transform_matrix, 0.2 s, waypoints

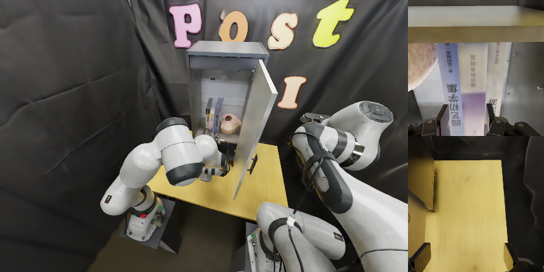R 348 -390 572, 47 0 -88, -1 -100 -1, 89. L 535 76 411, 93 10 35, -10 99 0, 50. Camera -192 -57 1061, 70 19 -69, 25 -97 0
right matrix: 0.880 -0.014 0.474 0.348 -0.018 -1.000 0.004 -0.390 0.474 -0.012 -0.880 0.572; gripper: 0.089
left matrix: 0.345 -0.103 0.933 0.535 0.038 0.995 0.096 0.076 -0.938 0.002 0.347 0.411; gripper: 0.050

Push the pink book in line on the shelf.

left matrix: 0.150 -0.094 0.984 0.516 0.028 0.996 0.091 0.083 -0.988 0.013 0.152 0.415
